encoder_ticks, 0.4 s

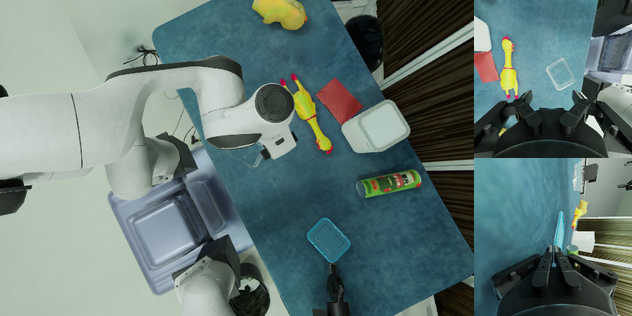R joints -23 37 -23 -129 74 97 58, 409 -388 33, 40 82 -41, 19 36 91, 3. L joints -12 -31 -3 -155 -2 124 25, 348 154 260, 0 0 -100, -99 -12 0, 85. Camera 240 68 1044, 2 6 -100, 91 -42 0
1789,2472,1790,579,2885,3147,2703,3,1908,1692,2011,287,2024,3455,2327,85

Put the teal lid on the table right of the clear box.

1789,2472,1790,580,2886,3147,2701,25,1909,1692,2011,287,2024,3455,2327,85
